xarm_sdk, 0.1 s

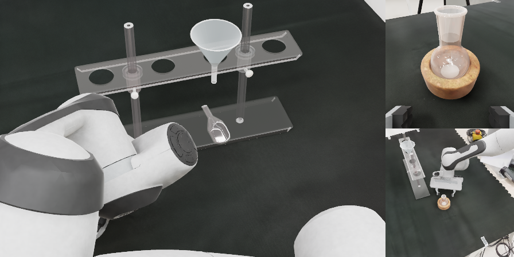R 513 183 23, 41 54 -73, 80 -60 0, 76. Camera -169 261 896, 64 -28 -72, -40 -92 0
arm.set_servo_cartesian([512.7, 182.9, 23.4, -179.9, -42.9, 52.9])
arm.set_gripper_position(832)

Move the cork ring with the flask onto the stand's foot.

arm.set_servo_cartesian([522.6, 196.3, 23.0, -179.9, -43.1, 52.8])
arm.set_gripper_position(849)
